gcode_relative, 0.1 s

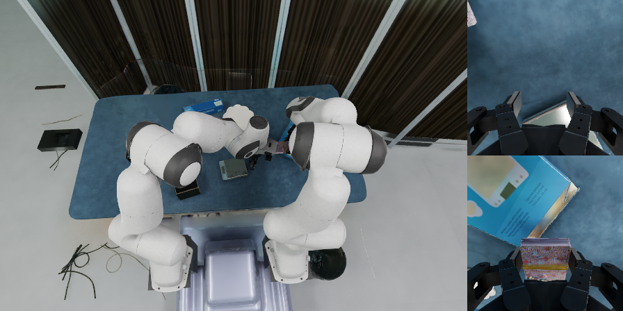R 442 -311 87, 0 41 -91, -100 -1 0, 55. L 380 -140 61, -1 0 -100, -95 32 1, 57. Camera -165 -25 1181, 46 -2 -89, -6 -100 -1

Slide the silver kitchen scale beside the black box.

T1 G91 G1 X0.0 Y0.0 Z0.0 A0.0 B0.0 C0.0 S15.0
T2 G91 G1 X0.0 Y-0.8 Z0.0 A0.0 B0.0 C0.0 S57.0
